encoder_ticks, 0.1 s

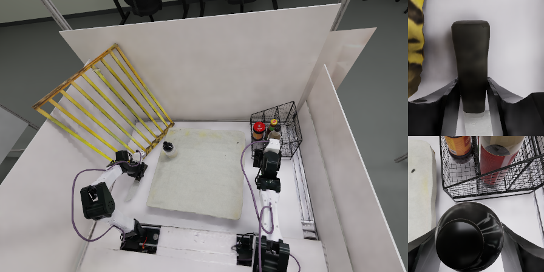R joints -7 74 53 -7 -1 0, 387 -344 193, 85 -9 -52, -11 -99 0, 65. L joints 18 101 62 -32 10 31, 332 398 23, 34 -9 -94, -25 -97 0, 32. Camera -12 -196 1064, 51 17 -84, 9 -99 -14
1966,2888,2647,1966,2035,2049,65,2249,3201,2749,1687,2166,2399,32

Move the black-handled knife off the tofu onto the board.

1966,2888,2647,1966,2035,2049,24,2250,3204,2744,1699,2178,2400,0
